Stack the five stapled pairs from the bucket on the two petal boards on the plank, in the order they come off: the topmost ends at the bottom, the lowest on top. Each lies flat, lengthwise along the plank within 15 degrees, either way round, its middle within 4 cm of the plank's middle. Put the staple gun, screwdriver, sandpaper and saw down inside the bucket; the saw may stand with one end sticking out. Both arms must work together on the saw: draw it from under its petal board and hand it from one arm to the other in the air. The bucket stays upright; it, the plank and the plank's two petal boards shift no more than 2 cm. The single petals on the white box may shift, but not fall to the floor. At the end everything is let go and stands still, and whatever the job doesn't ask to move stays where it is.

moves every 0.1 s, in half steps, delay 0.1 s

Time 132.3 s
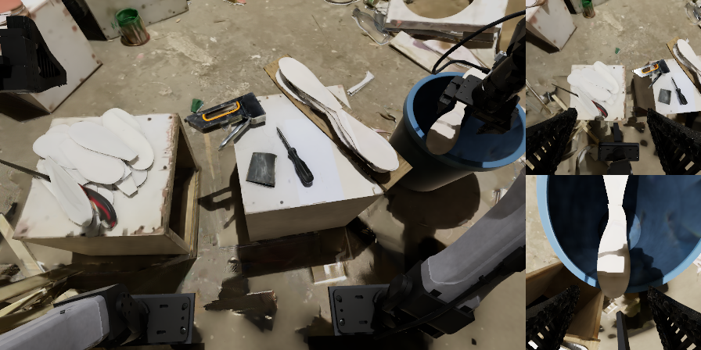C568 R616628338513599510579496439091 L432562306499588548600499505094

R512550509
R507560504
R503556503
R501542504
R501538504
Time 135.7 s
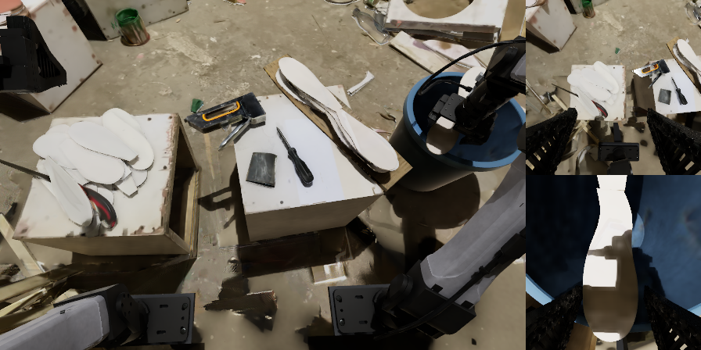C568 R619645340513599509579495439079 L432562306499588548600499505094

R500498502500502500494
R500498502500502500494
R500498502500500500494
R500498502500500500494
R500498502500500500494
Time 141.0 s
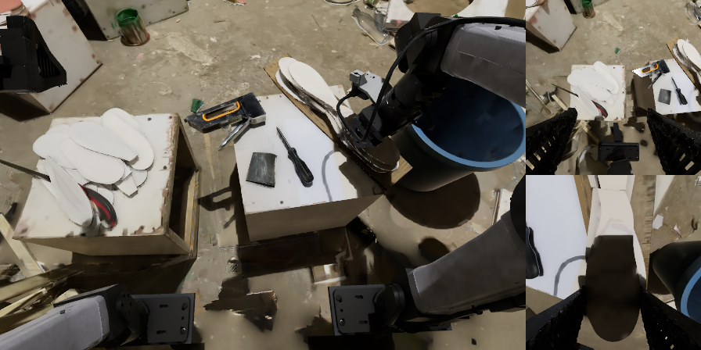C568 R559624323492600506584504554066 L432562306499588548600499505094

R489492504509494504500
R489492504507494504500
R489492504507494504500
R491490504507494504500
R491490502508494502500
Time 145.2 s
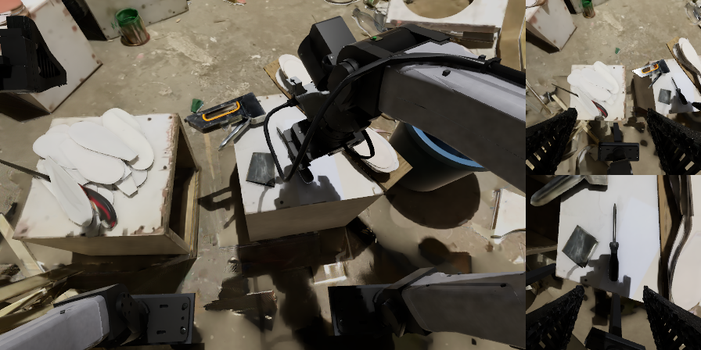C568 R526613308490599512589503545079 L432562306499588548600499505094

R515530495496504489500
R515530495496504489500
R515530495496504489500
R513526495496502491500
R509516498497502493500
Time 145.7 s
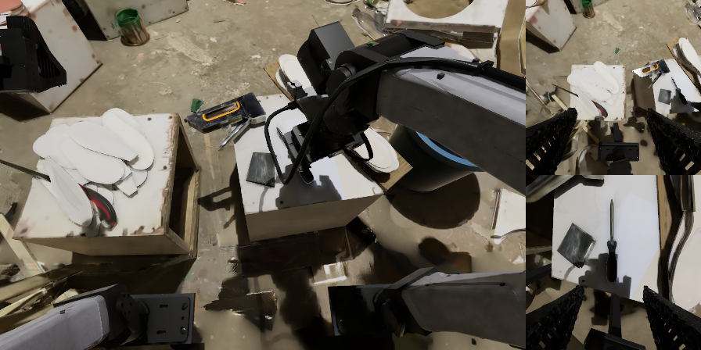C568 R527615308493599512590501544079 L432562306499588548600499505094

R504508501
hold
hold
hold
hold
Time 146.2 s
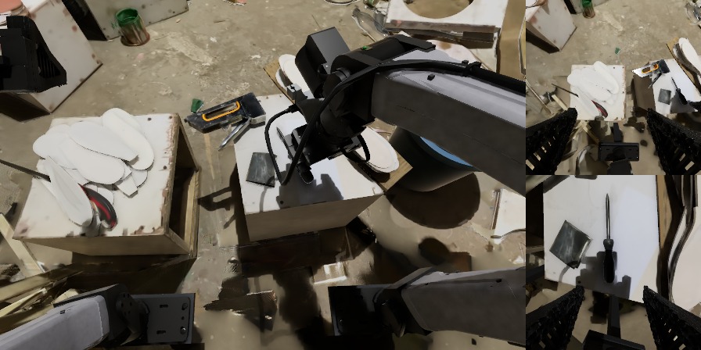C568 R527617308495599512590499543079 L432562306499588548600499505094

R492526500498496500495
R487546505498494500495
R487546505500492500494
R490540510502494502494
R491530514505496503494
R491522514505496503494
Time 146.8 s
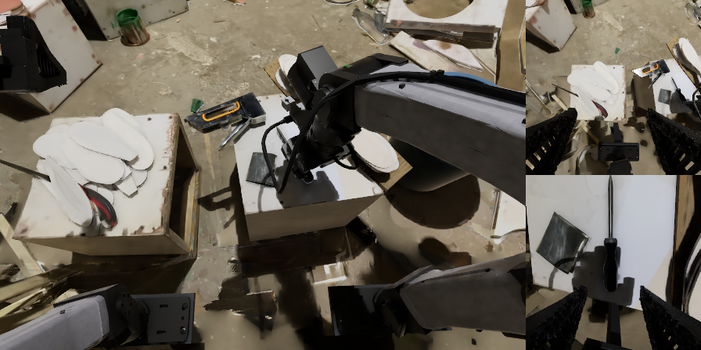C568 R526625308496600509590499544070 L432562306499588548600499505094

R491524510503496503494
R492520508503496503494
R494520509502496502494
R495516505502496502494
R495514505502496502494
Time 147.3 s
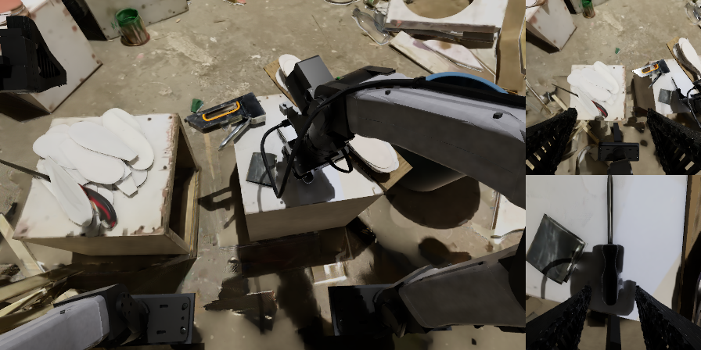C568 R526629309496599510590499544059 L432562306499588548600499505094

R495514505502498502494
R495516505500496502494
R495518503500496502494
R498512502500496502494
R498506502500498502495
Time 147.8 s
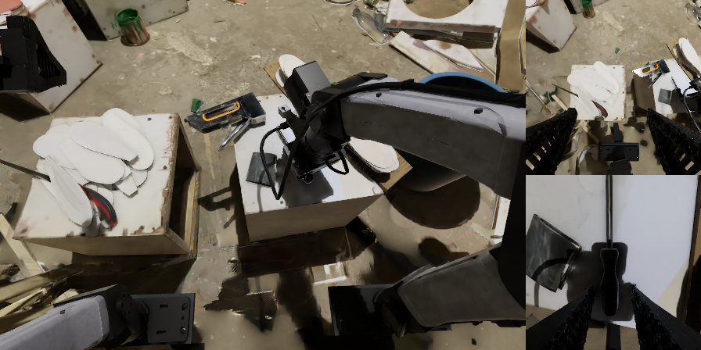C568 R525633310496599511590499544048 L432562306499588548600499505094

R495500503
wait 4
R498498502
R498498502
hold
hold
hold
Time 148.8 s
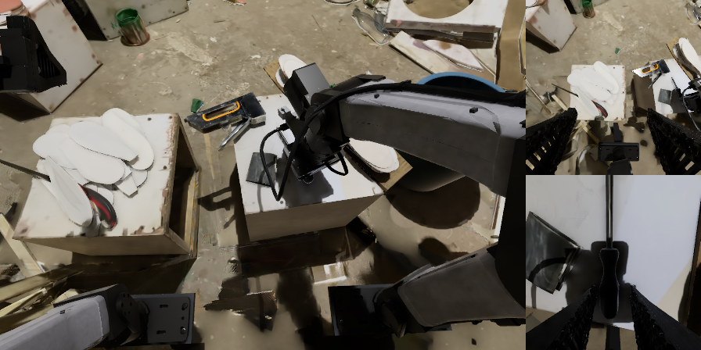C568 R525633310496599510589499545045 L432562306499588548600499505094

hold
hold
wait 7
R498498502502500500494
R498498502502500500494
R500498502502500500488
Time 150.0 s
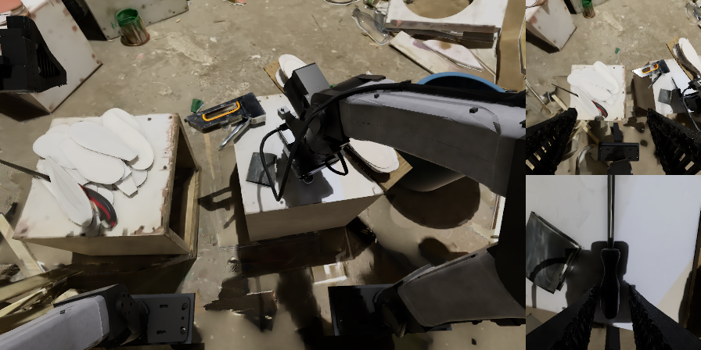C568 R525633310495599510589499545041 L432562306499588548600499505094

R500498500500500500488
R500498500500500500488
R500498500500500500488
R502498500500500500488
R502498500500500500488
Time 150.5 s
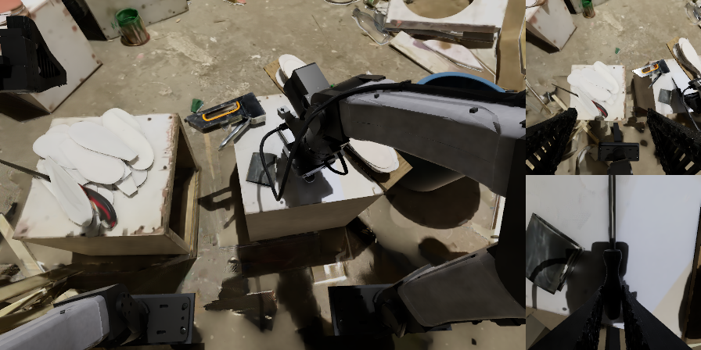C568 R525633310495599511589499545024 L432562306499588548600499505094

R500498500500500500494
R500498500500500500494
R500500500500500500494
R500498500500500500504
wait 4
R500462500
R500424500
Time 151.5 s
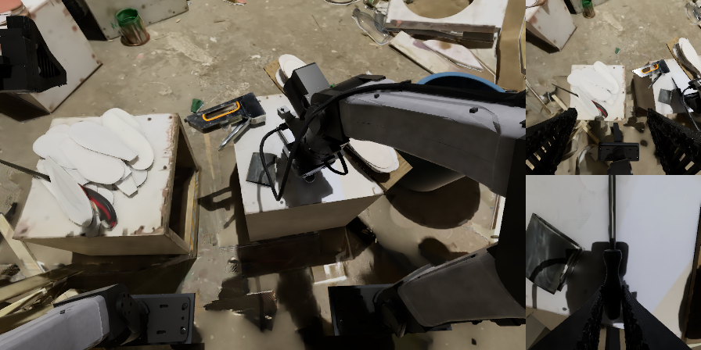C568 R525633310495599511589499545024 L432562306499588548600499505094

R506394501
R516382491
R542404487495504495500
R567430484492512492500
R591464490490520490500
